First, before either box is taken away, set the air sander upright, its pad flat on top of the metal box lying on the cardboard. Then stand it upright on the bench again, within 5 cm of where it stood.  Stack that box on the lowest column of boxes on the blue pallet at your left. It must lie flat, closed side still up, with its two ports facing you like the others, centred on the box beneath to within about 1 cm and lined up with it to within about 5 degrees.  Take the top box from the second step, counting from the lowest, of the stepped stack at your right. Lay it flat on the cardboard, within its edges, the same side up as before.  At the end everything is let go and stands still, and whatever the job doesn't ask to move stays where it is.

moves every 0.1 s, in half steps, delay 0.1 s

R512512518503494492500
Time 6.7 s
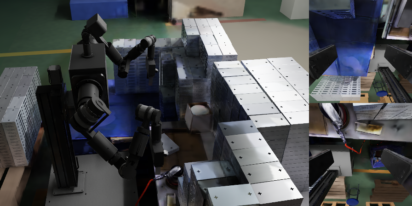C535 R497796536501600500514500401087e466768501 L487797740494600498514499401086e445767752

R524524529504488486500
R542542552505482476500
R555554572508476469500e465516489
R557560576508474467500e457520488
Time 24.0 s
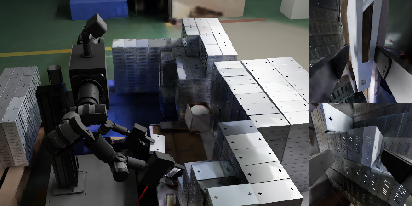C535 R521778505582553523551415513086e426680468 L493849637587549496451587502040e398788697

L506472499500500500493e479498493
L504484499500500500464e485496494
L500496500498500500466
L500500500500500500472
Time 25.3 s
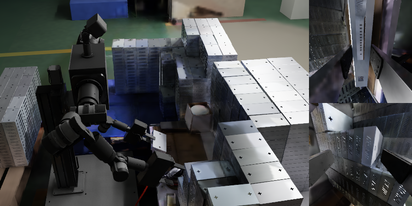C535 R521778505582553523551415513086e426680468 L494841638588548497452588502028e392788698

L472416559499496490490
L469438585502496488490
L468464603500494488490
L469486613501494490490
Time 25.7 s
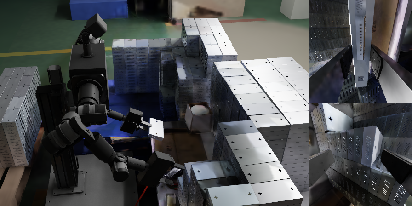C535 R521778505582553523551415513086e426680468 L488827652591541499459591501028e380788709

L473494615501496490490e446488586
L475498616502496488490e450482588
L475498616502496488490
L475498616503496490490
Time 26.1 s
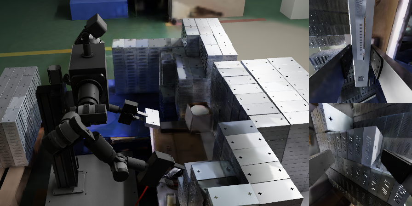C535 R521778505582553523551415513086e426680468 L483825677594533503467594499028e370786728

L475498616503496490490
L475498616502496488490
L474498618504496488490
L477498616504496488490
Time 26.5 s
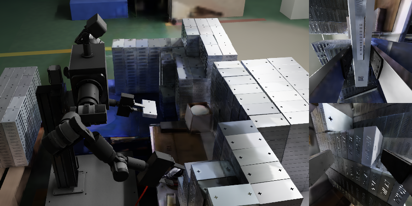C535 R521778505582553523551415513086e426680468 L478825702597525507475597499028e368780748

L479498616502496488490
L487498617504496488490
L495498618504496488490
L511500616502496488490e536468561
